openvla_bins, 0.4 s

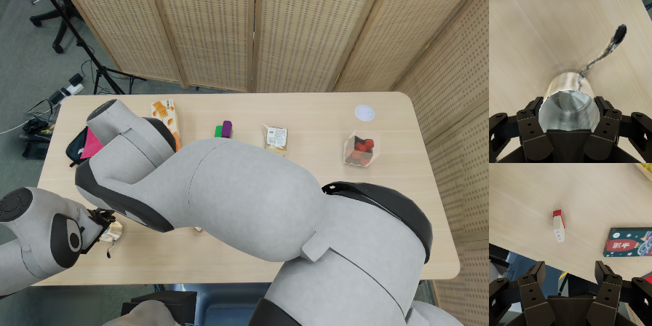R -160 115 720, 34 66 67, 79 -59 18, 59. L -427 198 797, 1 37 93, -54 78 -31, 61. Camera 879, 0 -37 -93

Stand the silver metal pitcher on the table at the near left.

119 142 156 122 121 113 179 128 128 128 128 128 128 62
